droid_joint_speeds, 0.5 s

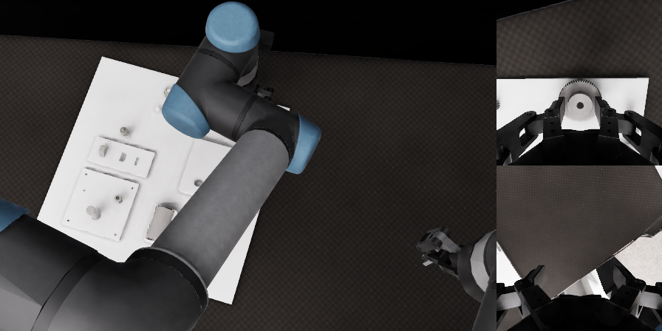R joints -203 -116 116 -89 -91 17, 328 -247 310, -1 -1 -100, -64 -77 1, 85. L joints -207 -51 86 -124 -90 -12, 676 58 38, 0 0 -100, -25 -97 0, 39. Camera 239 20 1111, 28 1 -96, 4 -100 0

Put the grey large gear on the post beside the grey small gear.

[0.00, 0.00, 0.00, 0.00, 0.00, 0.00, 0.00, 0.00, -0.05, -0.02, 0.07, 0.00, 0.00, 1.00]
